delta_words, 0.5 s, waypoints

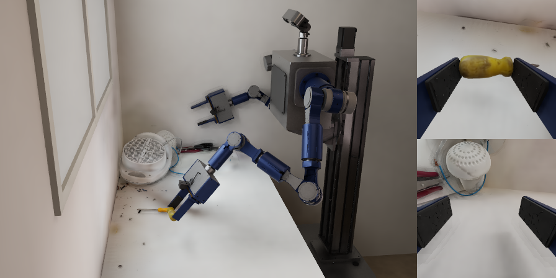R -59 672 2185, -93 35 -8, -34 -94 -6, 86. L -109 733 1324, -64 75 -18, -27 -1 96, 62. Camera 858, 0 34 94, 100 0 0

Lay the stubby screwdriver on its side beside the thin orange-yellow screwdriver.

R right 0 tipaway 0 L left 18 down 34 away 15 tipaway 1 ccw 6 tipright 1 close 41
